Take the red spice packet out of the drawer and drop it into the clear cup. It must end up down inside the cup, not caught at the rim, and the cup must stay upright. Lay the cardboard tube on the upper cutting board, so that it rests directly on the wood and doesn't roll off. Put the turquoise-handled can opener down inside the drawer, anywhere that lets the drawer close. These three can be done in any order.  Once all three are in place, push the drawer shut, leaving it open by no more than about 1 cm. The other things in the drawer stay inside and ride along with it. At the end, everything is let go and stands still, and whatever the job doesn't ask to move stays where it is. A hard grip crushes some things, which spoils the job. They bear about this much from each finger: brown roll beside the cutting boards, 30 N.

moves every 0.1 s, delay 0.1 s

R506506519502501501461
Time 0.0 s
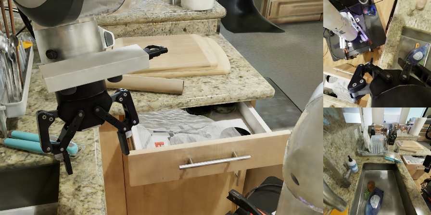C533 R475597353517594472412501453089e567488329

R511512539503503501461
R519519563505505502464
R525524578506505502474
R527526584506505502485
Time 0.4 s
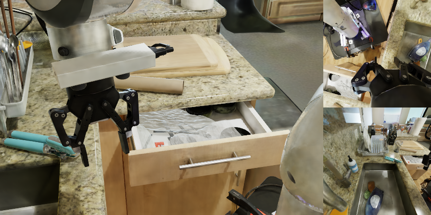C533 R478600364514596474410502456060e566488330

R527527585506505502495
R526528584506505502500
R526529583506504502500
R526532582506504502500
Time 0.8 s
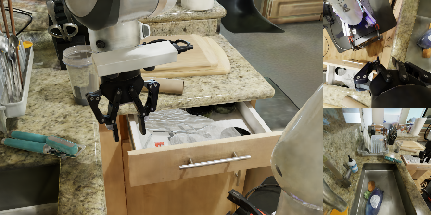C533 R485608389510597480407502463050e561487335

R525533582506504502500
R523535583507504502500
R522537584507504501500
R521540583507505501500
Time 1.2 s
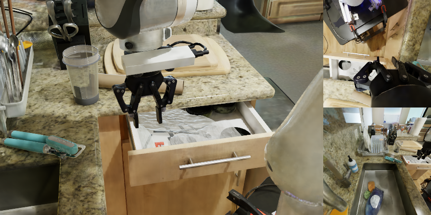C533 R493617412505599486405501469050e555487344

R520544583506505501500
R520549581507505501500
R519553579507505501500
R517551569507505501500
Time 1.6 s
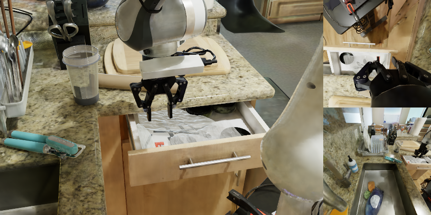C533 R500629435501600494403500476050e547490359

R514548560506504501500
R507533541504502501500
R502518525
R498506514
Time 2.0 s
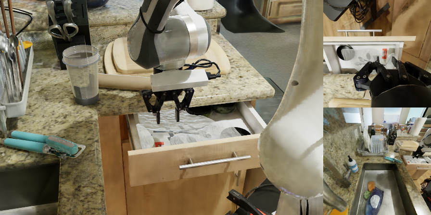C533 R504643450501600500402501480050e540496373

R497499508
R497496506
R498497505
R499498503
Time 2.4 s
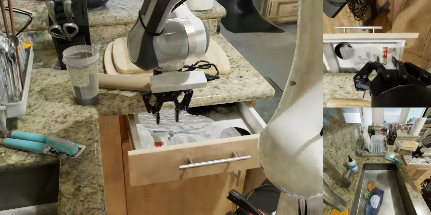C533 R504644452500600500402500480050e539497375

hold
hold
hold
hold
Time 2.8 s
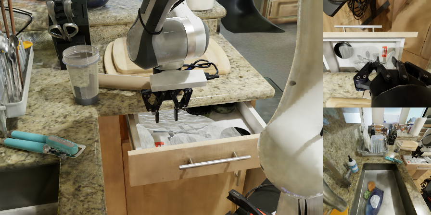C533 R503643453500600500402500480050e539498375

R496519497499502499491
R490537494499504499491
R488554494500504500494
R485565495500504500500
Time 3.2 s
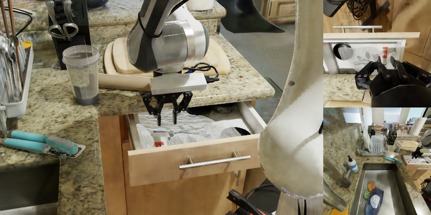C533 R503647452500600500402500481041e537499377

R487561497500503500500
R490553500
R491540502
R492530503
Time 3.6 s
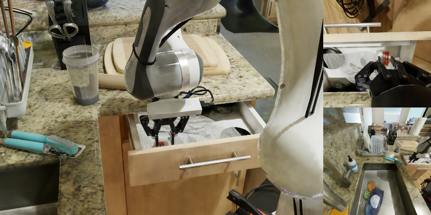C533 R502664450500600499402500482042e531507386

R492519502
R493512502
R493508501
R494507500
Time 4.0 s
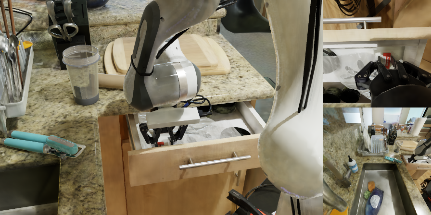C533 R502670451501600499402501482042e528512390

R494505500501502501483
R494504499501502501483
R494503499500502501486
R496504497
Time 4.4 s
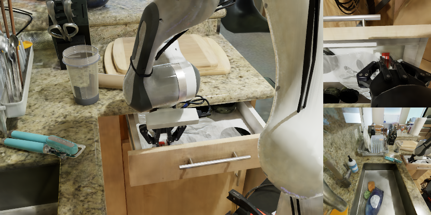C533 R501670451501600500402501482028e528512391

R497504497
R497504497
R497488498
R497472499
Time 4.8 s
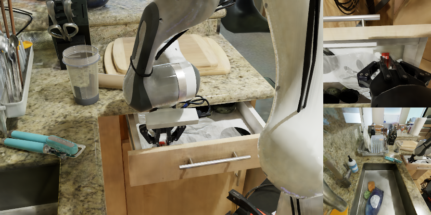C533 R501670451500600500401500483026e528512390

R497448500
R498426500
R500416499
R504415496
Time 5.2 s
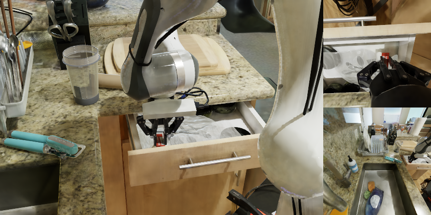C533 R498661453499600500401499484026e530508387

R507438492
R509462488
R510482487
R510493487500499497500
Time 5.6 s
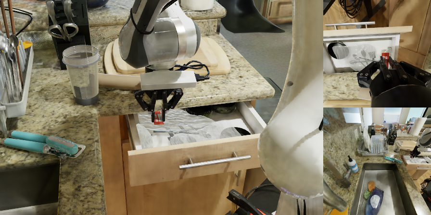C533 R498644455498600500401498484026e536499377

R507495491
R503495495
R501494499
R500495501
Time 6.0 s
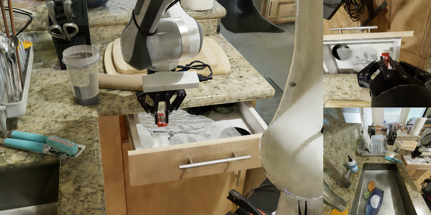C533 R500644452500600500401500484026e537498375

R500497502
hold
hold
R499502501
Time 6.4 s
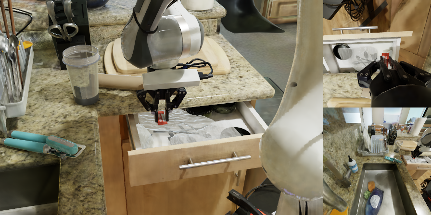C533 R500642452500600500401500484026e538497374

R499502501
R499502501
R499502501
R499502501
R499502501
R499502501
R499502501
R499502501
R499502501
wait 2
R499500502
R499500502
R499499502
R495481503497505501500
R491462504494510502500
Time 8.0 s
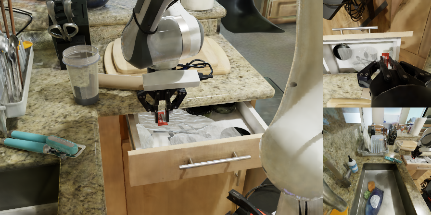C533 R500643452500600500401500484026e538497374

R484439506491517504500
R479422507490521505500
R473413507488524506500
R469413507487525507500
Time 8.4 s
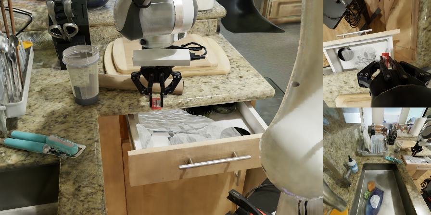C533 R495628454498600492400498499026e540496372

R462419510487526507500
R457425513486527507500
R449434517486527506500
R443440521486526506500
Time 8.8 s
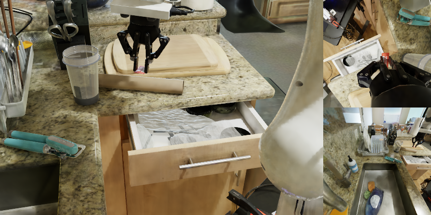C533 R485603457489598482403494525026e541494369

R436449526486525505500
R430456529486524505500
R424473531484525506500
R421486532483527506500
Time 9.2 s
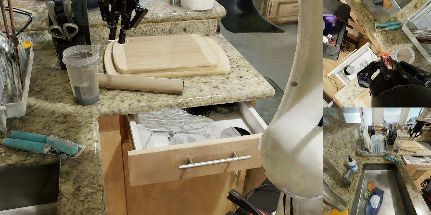C533 R468586462479594475413494549026e537498375

R426507531484526506500
R432521530485523505500
R449529523489516504500
R464530516492510503500
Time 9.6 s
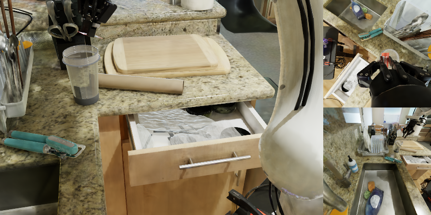C533 R449587469467589469428498570026e529508386

R478519510496506503500
R485507507498504503500
R489497505499503503500
R491494504500503503500
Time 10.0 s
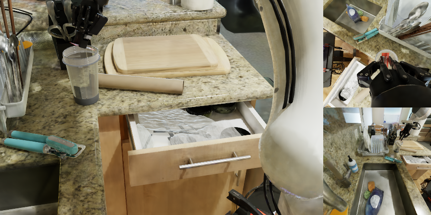C533 R444595472466588466432502573026e526515392

R492494503500502503500
R492496502499502503500
R494498502
R496500502
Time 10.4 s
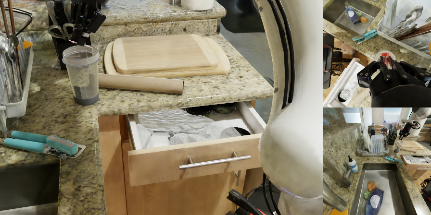C533 R443593472464587466433501574026e525515392

R498501502
R499501502
hold
hold
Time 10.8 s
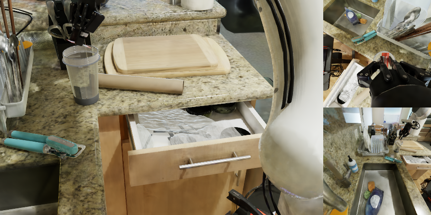C533 R442593472463586466433500575026e525515392

hold
hold
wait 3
R500500499500500500516
R500500499500500500516
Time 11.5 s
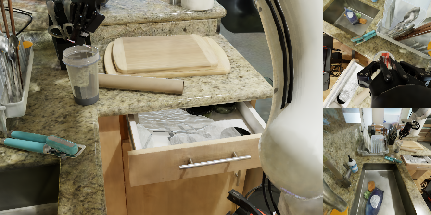C533 R442593473462586466434500575027e525515392

R500500499500500500514
hold
R496493481502508495500
R491486463503517490500
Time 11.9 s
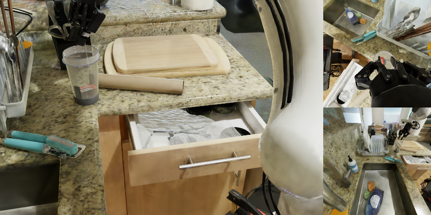C533 R441593473462586467434500575042e525514391

R487485439504524484530
R488486419505528480530
R493492409506531478527
R500499406507532478518
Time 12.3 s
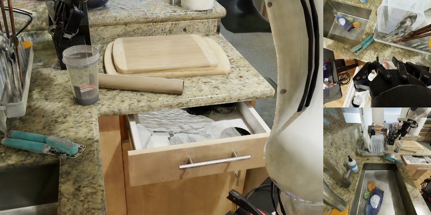C533 R432590460467592477454506589059e524507381

R505505408507533479508
R507508412507533479500
R507512418507534480500
R506515425507534480500
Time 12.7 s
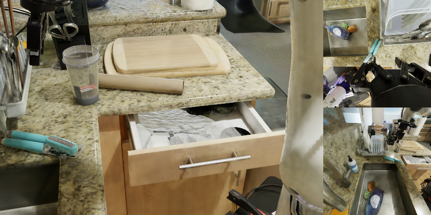C533 R426590433484598491487507599072e526498364

R506530440506527484500
R506544452505520488500
R510564473503511493500
R511579490503506496500
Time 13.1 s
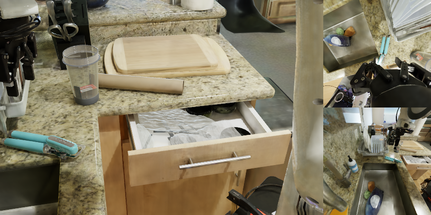C533 R424599414497600498515503599072e525497358

R510579504502502497500
R509573510
R507547509e479513503
R505524507e489506498
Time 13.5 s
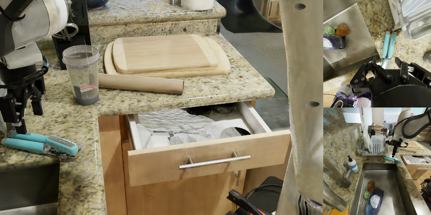C533 R426621413500600499519501598072e518500360

R505506504
R503496500
R503494500
R504495500
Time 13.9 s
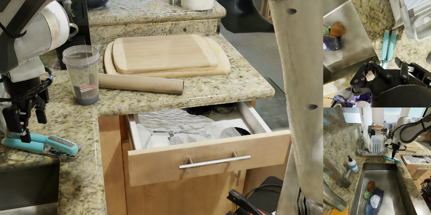C533 R426626414501600500520500598072e515503361

R504495500
R504496499
R504498498
R504500497
